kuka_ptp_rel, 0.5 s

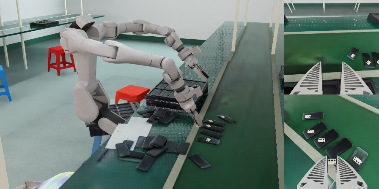R joints 7 -28 -108 -64 91 -45 6, 713 -85 57, 39 29 -87, 63 -77 3, 26. L joints -2 80 88 -110 -112 37 35, 675 336 193, 71 -4 -70, -6 -100 0, 60. Camera 953 -1671 799, -32 88 -34, 94 34 0

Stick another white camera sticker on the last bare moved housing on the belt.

R: PTP_REL {A1 -2.97, A2 4.13, A3 1.57, A4 8.15, A5 1.08, A6 2.55, A7 0.01}
R: GRIP(22.4)
L: GRIP(60.2)
